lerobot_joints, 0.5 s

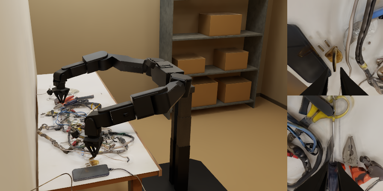R joints -95 29 113 -42 -103 28 78, 724 -296 53, 1 1 -100, 62 -78 0, 17. L joints 101 -53 -115 62 99 -24 -77, 626 438 57, 0 0 -100, -49 -87 0, 21. Torso joints 140. Base. Camera 795 1706 798, -28 -90 -34, -95 30 0
{"right_j1.pos": -95.0, "right_j2.pos": 29.4, "right_j3.pos": 112.9, "right_j4.pos": -42.0, "right_j5.pos": -103.1, "right_j6.pos": 28.1, "right_j7.pos": 77.9, "right_grip.pos": 17, "left_j1.pos": 100.6, "left_j2.pos": -53.4, "left_j3.pos": -115.5, "left_j4.pos": 61.8, "left_j5.pos": 98.9, "left_j6.pos": -23.5, "left_j7.pos": -77.3, "left_grip.pos": 21, "t1.pos": 140.0, "forward.pos": 0.0, "left.pos": 0.0, "turn_left.pos": 0.0}

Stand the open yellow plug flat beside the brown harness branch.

{"right_j1.pos": -93.9, "right_j2.pos": 28.8, "right_j3.pos": 113.3, "right_j4.pos": -41.6, "right_j5.pos": -102.9, "right_j6.pos": 27.8, "right_j7.pos": 76.9, "right_grip.pos": 18, "left_j1.pos": 99.0, "left_j2.pos": -53.1, "left_j3.pos": -115.7, "left_j4.pos": 61.0, "left_j5.pos": 98.9, "left_j6.pos": -23.7, "left_j7.pos": -75.9, "left_grip.pos": 21, "t1.pos": 140.0, "forward.pos": -0.1, "left.pos": 0.0, "turn_left.pos": 0.0}
